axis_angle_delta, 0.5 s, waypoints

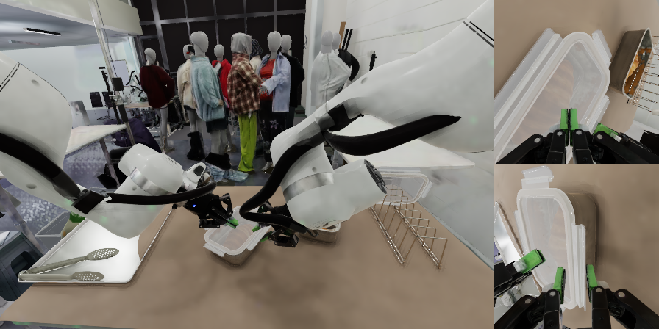R 421 -41 76, 37 60 -71, -36 -60 -71, 24. L 463 41 77, 15 -66 -74, 17 -72 67, 0. Camera -42 -42 504, 91 6 -42, 4 -100 -5

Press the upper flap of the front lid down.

right position: -0.6 -1.1 1.7; rotation: -0.13 -0.80 -0.59 0.1; gripper: 4.2
left position: 0.1 -0.1 -0.6; rotation: 0.98 -0.18 -0.13 0.2; gripper: 0.0
